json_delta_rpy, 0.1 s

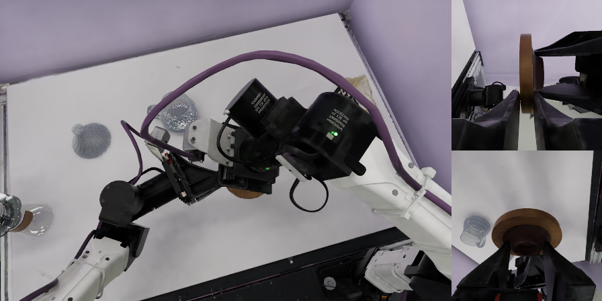R 264 -72 260, 16 42 -89, -95 32 -1, 45. L 269 -29 233, 24 -97 3, -1 3 100, 13. Camera 138 -3 781, 31 -8 -95, -25 -97 0

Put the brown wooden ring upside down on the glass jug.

{"right": {"position": {"x": -0.1, "y": -0.2, "z": -0.3}, "rotation": {"roll": 0.0, "pitch": 0.5, "yaw": 0.0}, "grip": 0.63}, "left": {"position": {"x": -0.4, "y": 0.4, "z": -0.9}, "rotation": {"roll": 0.0, "pitch": 0.6, "yaw": -0.5}, "grip": 0.00}}
